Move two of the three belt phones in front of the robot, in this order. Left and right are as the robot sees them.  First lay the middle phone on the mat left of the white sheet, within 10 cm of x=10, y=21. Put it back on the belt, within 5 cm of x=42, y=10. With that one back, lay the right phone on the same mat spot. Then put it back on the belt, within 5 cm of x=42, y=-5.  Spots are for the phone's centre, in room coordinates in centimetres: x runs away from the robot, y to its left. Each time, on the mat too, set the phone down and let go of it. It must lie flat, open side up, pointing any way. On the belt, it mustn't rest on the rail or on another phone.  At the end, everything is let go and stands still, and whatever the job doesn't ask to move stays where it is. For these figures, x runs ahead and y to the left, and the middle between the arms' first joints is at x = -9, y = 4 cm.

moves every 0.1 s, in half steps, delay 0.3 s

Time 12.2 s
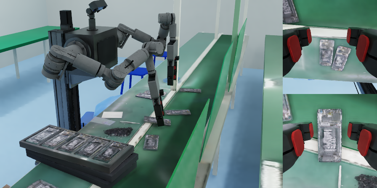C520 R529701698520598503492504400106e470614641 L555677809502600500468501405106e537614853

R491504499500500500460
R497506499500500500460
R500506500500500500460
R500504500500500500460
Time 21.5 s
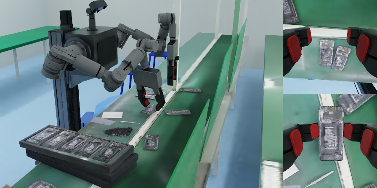C520 R519693724518595526579502439051e469617641 L555677809502600500468501405106e537614853

R577498455500556500490
R581502453499554498490
R585508452500550500490e509418514
R574528458500534500490
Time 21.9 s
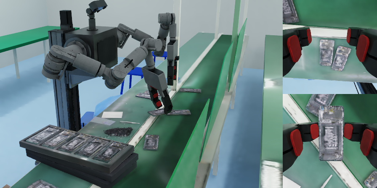C520 R535693714527595517548502412051e470612643 L555677809502600500468501405106e537614853

R560544467499520498490
R530550483500508500490
R511542496
R504526499
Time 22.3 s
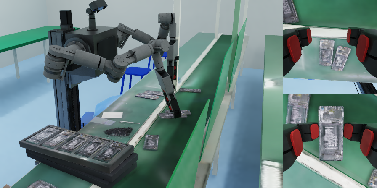C520 R551697705532595507519501402050e472602646 L555677809502600500468501405106e537614853

R500512500
R500506500
R502506499
R500504500
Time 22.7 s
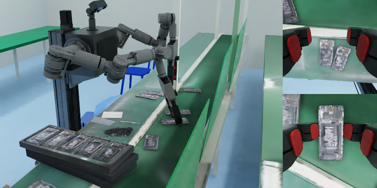C520 R553705703531595507516502401050e472602646 L555677809502600500468501405106e537614853

hold
hold
hold
R502494499500500500515
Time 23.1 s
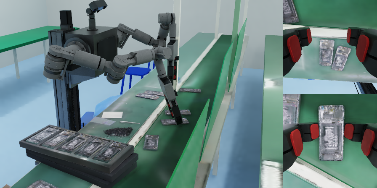C520 R553705704531595507516502401048e472602647 L555677809502600500468501405106e537614853

R500488500500500500515
R500484500500500500540
R501482502500500500540
R504484500500500500534
R507484502500500500528
R509486501500500500509
R510486503
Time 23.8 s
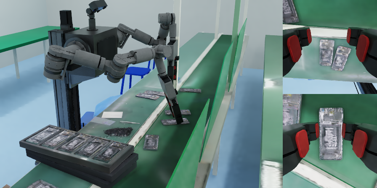C520 R554702703531595507516502401089e472600647 L555677809502600500468501405106e537614853

R504492500
hold
hold
hold
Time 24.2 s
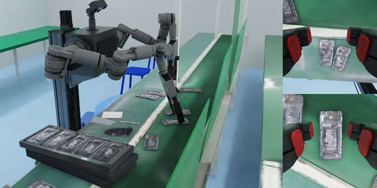C520 R555699703532595507516502401106e472595647 L555677809502600500468501405106e537614853

hold
R499484498
R498470494
R480464469500496500500
R461466446500494500500e499532417
R447482415500474506500e490552393
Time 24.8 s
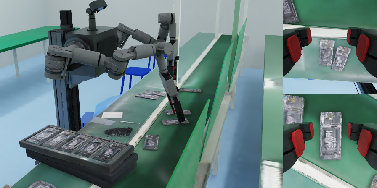C520 R556697703532595507516502401106e472595646 L555677809502600500468501405106e537614853

R440496401499454509500
R435502398499438509500
R435502405501430508500
R436502408504428505500e465538421
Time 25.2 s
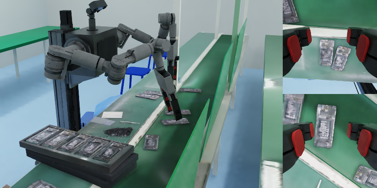C520 R547691692528595512531503405106e470599630 L555677809502600500468501405106e537614853

R438502408506426504500e465536434
R436506408508426499500
R436502408509428497500
R434506407505438492500
